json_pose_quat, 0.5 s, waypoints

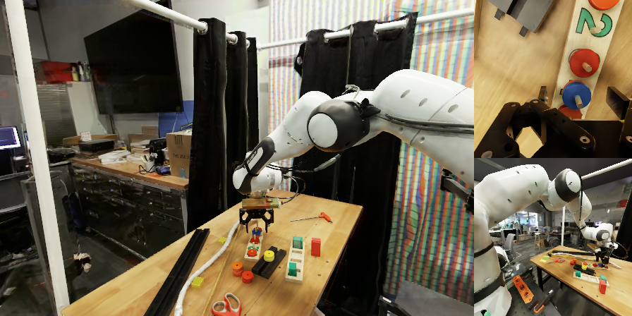R 707 -156 39, -1 2 -100, 69 73 1, 71. Camera 108 480 561, 72 -65 -22, -68 -73 -5
{"arm": {"position": [0.707, -0.156, 0.039], "rotation": [0.009, -0.371, -0.929, -0.007], "gripper": 0.071}}

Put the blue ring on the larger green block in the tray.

{"arm": {"position": [0.715, -0.160, 0.038], "rotation": [0.001, -0.379, -0.926, 0.000], "gripper": 0.072}}
